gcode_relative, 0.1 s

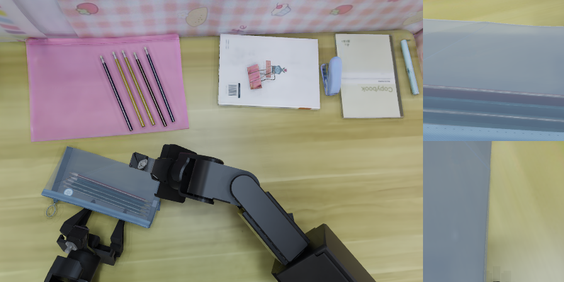R 457 37 13, 21 64 -74, 95 -31 0, 0. L 377 131 14, 83 -29 -47, -34 -94 0, 65. Camera 403 -47 624, 17 -7 -98, -6 -100 6

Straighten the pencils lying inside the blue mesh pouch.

T2 G91 G1 X-0.4 Y-0.9 Z0.0 A0.1 B0.0 C-0.4 S66.2
